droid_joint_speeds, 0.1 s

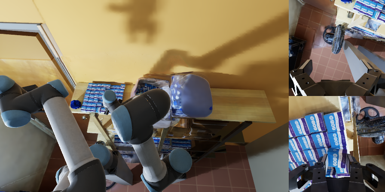R joints -143 -63 121 -165 -87 139, 366 251 51, 20 22 -96, -97 21 -15, 33. L joints -143 -117 116 -90 -91 18, 163 498 355, 3 0 -100, 33 -95 0, 85. Camera -151 -36 1126, 51 3 -86, 5 -100 0

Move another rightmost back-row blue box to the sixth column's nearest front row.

[-0.04, 0.01, -0.01, 0.05, 0.08, -0.39, 1.00, 0.00, 0.00, 0.00, 0.00, 0.00, 0.00, 0.00]
